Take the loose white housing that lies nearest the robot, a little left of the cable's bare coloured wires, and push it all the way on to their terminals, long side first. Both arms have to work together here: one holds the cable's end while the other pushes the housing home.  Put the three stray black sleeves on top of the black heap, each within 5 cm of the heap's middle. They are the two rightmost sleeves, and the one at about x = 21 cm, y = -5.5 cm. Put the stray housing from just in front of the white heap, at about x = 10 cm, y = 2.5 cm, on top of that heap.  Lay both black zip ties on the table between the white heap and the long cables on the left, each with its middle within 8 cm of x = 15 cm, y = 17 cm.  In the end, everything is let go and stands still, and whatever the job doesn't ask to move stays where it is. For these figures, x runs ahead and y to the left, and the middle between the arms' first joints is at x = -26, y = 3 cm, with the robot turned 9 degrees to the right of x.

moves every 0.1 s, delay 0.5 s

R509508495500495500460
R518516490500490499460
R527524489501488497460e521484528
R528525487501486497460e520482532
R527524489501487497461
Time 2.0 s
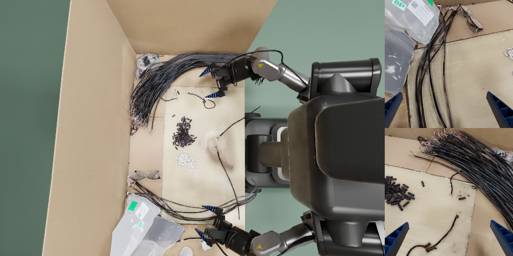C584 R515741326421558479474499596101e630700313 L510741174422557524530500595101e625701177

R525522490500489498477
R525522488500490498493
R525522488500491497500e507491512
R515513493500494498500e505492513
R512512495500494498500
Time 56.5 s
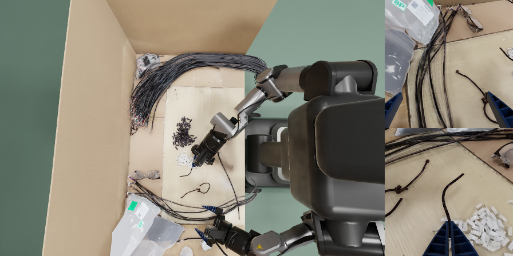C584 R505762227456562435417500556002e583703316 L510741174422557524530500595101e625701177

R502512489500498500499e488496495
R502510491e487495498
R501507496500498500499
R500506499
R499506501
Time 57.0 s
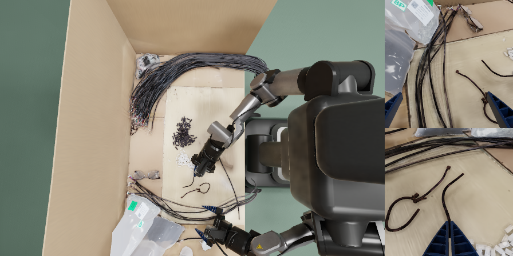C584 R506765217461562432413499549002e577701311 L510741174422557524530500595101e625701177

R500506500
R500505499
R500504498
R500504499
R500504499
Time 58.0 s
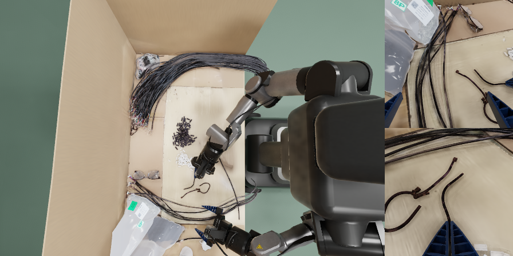C584 R507772215463562430412500547002e572700309 L510741174422557524530500595101e625701177

hold
R500499499500500500516
R500499499500500500516
R500500500500500500511
hold
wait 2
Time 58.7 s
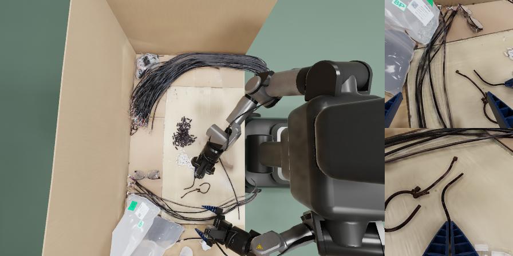C584 R507772215463561430412500547005e572700309 L510741174422557524530500595101e625701177

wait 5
R501490503501501500500
R503480506501502499500
R506483513502509496500
R509491520505514494500
R514495524505516493500
R516497528505516493500
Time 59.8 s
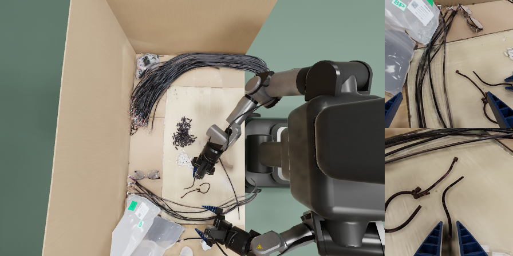C584 R507770215463562431412499547017e574701309 L510741174422557524530500595101e625701177

R512501518503510495500e515503505
R511501515502508496500e509501507
R510501520505508497500
R511502519504509496500
R508502512502506497500
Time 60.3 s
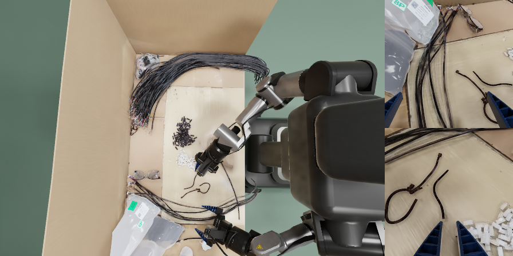C584 R510764226455571446424501565017e586704310 L510741174422557524530500595101e625701177

R506502510502506497500e499499506
R505503511503508497500e495499506
R504502509504505498500
R503500506502504498500
R502500505502504498500
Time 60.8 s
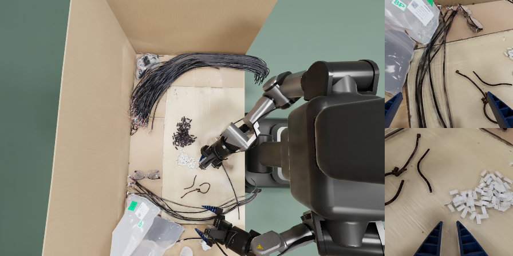C584 R514764234452576456434501575017e592706311 L510741174422557524530500595101e625701177

R502500503501503499500e477493516
R498501502502501500500e476493513
R496502501502501500500
R496503500502502499500
R497504500502503499500e484495500
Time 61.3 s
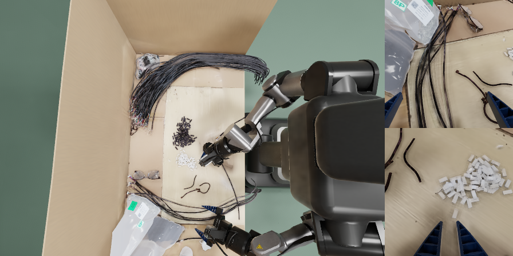C584 R517765238452580465444502583017e590705312 L510741174422557524530500595101e625701177

R497502499e485495503
R498501501
hold
hold
hold
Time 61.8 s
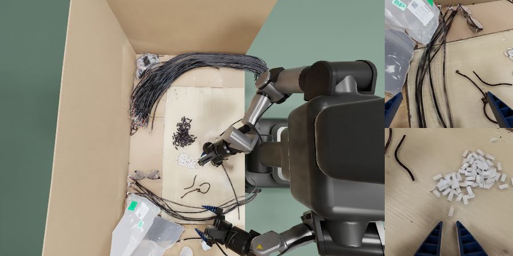C584 R515766238452582469448502585017e584703315 L510741174422557524530500595101e625701177

hold
R495504499
R491507497
R491506494
R492504494e482493500
R495502496e481492504
R495502499
R497504499
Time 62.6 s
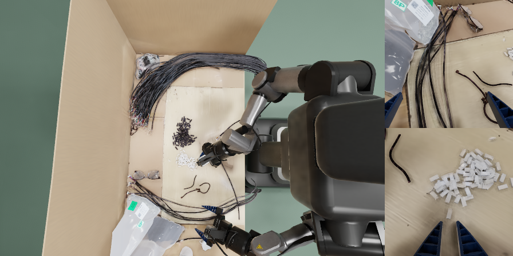C584 R514769238452582470447500585017e579702315 L510741174422557524530500595101e625701177

R498505498
R499504497e491496500
R499503496e490495501
R498503499
R499502499
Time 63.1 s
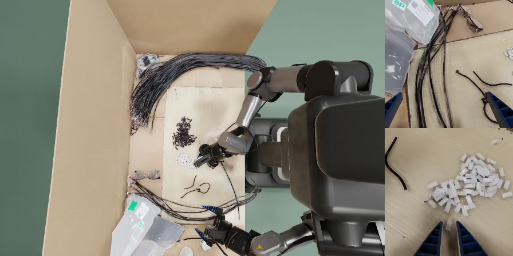C584 R511771238451582470447499585017e574700314 L510741174422557524530500595101e625701177

hold
hold
R501502500
R501502500
R501502500
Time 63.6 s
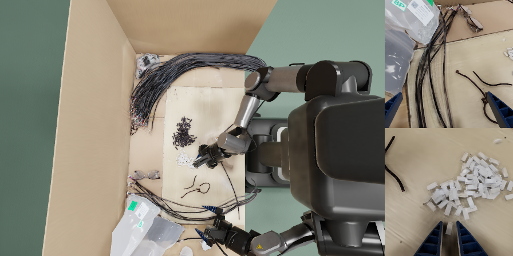C584 R510772236451582469447500585017e572699314 L510741174422557524530500595101e625701177

R501502500
R501502500
R502501500500500499484
R502500501500500499484
R501500501500500500494
R500500501500500500495
R501500500500500500495
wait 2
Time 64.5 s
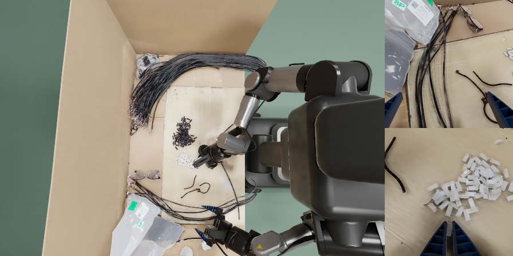C584 R510772236451582469447500585006e571699314 L510741174422557524530500595101e625701177

hold
R496490500
R492480500
R476480500500499501495
R468487500
R467492501500499501495
R480495499
R483497498e486490499
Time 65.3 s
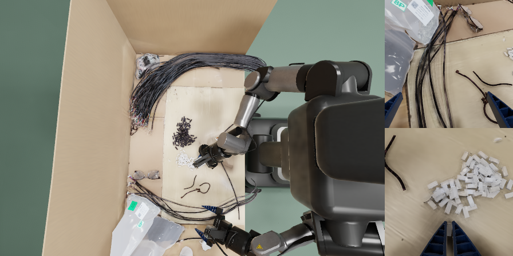C584 R510769237452583470447500585006e570698314 L510741174422557524530500595101e625701177

R484499498e485490498
R482498500500498502495
R486499500
R490500500
R493501499
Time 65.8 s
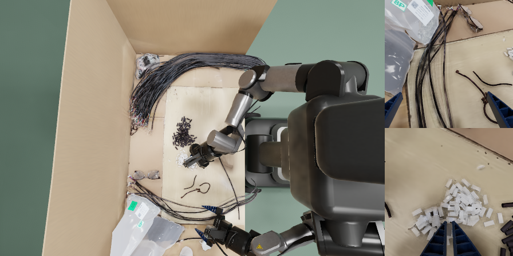C584 R499766237453583469446501584006e563694314 L510741174422557524530500595101e625701177

R494501497
R495502497
R495502497
R496502497e493494498
R496501497e492494498
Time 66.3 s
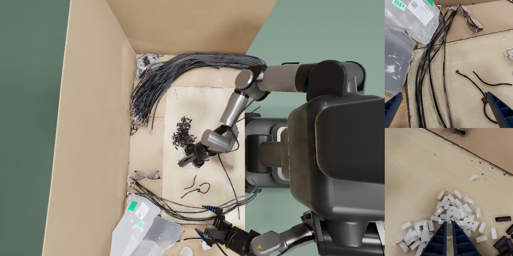C584 R493767238452582469445500583006e559691313 L510741174422557524530500595101e625701177

R496500499
R497499500
R498498499
R498498498
R498498498
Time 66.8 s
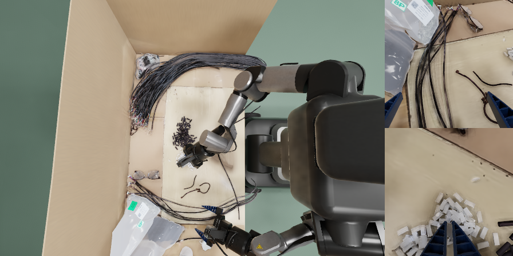C584 R492769237452582468445500583006e558691312 L510741174422557524530500595101e625701177

R498498498
R499499499
hold
R500500499500499500514
R500500499500499500512
R500499500500500500509
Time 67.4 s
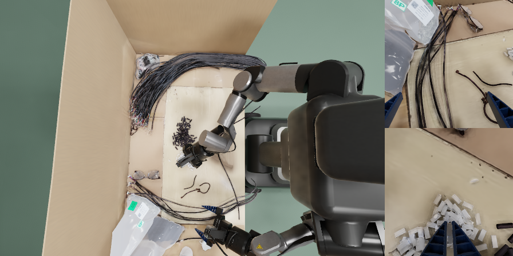C584 R491769237452582468445500583006e557690312 L510741174422557524530500595101e625701177

hold
hold
hold
hold
hold
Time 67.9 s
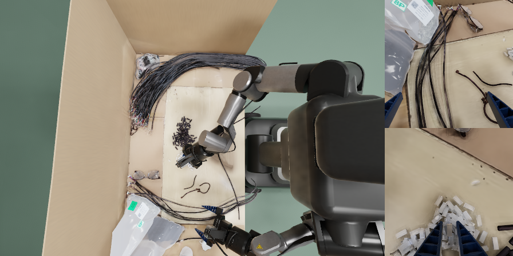C584 R491769237452582468444500583017e557690312 L510741174422557524530500595101e625701177

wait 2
R505490504499499501500 L500500500500500500460
R510479507 L500500500500500500460
R520485515498499502500 L497502508500502499460e502495484
R527493518497498503500 L494505516499504499460e499494480
R533500522497498503500 L495507521498506498460
R534501521497498503500 L493508527499507498476
R535503521497497503500 L489508531498508498492
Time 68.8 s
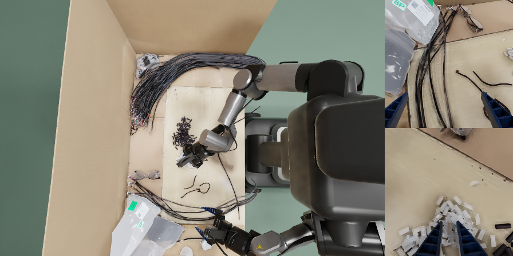C584 R493764238452581467443500582017e559690316 L510741174422557524530500595069e625701176

R535504521496497503500e546509527 L488509534498509498500e482502489
R535504522496498502500e551509524 L488508535499509498500e481502487
R534504523496499502500 L489510534498509497500
R533503523497498503500 L489509535498509497500
R522504515 L493504521499505499500
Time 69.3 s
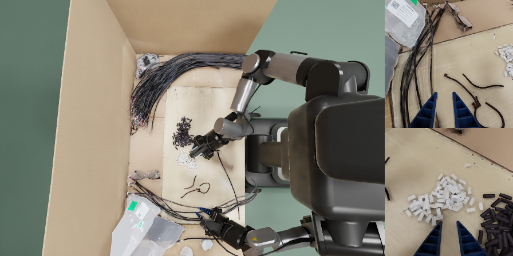C584 R506761248447575461440499580017e572692331 L506745185426560530539501592017e621701172

R523504515497501500500 L493505522499505499500e485501495
R526499516496499503500e549496506 L491509528499507498500e478501494
R534504524497499502500e554490509 L488508535498509498500
R534504524497499502500 L488508534498509498500
R533503524497499503500 L488508536498509498500
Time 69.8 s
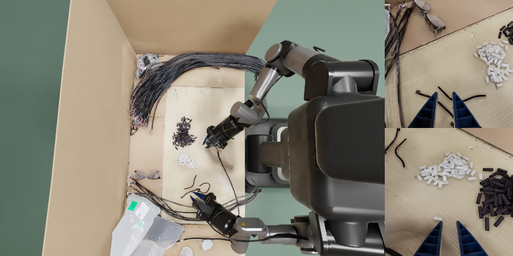C584 R521762258445570455437500578017e596694341 L501748200433564538551502586017e611703170

R532503522497498503500 L488509534498508497500
R528505519498499502500 L488508535499509497500e468499502
R524506517499499502500e525487502 L488508535499509498500e467497501
R522506515498499502500 L488508533498509498500
R513510509 L488509534498508498500
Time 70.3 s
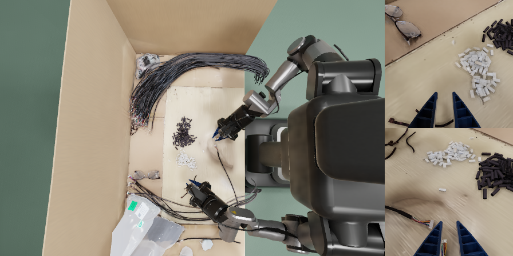C584 R534761266441563448434500575017e616690345 L496753215441568544562503578017e599704171

R505513503500499500500 L488509535498507498500
R500510497 L490508531499507498500
R498505497 L494504520499505499500e480494500
R499501497 L494505515499503499500e482493497
R499500498e504502495 L494508513499504500500
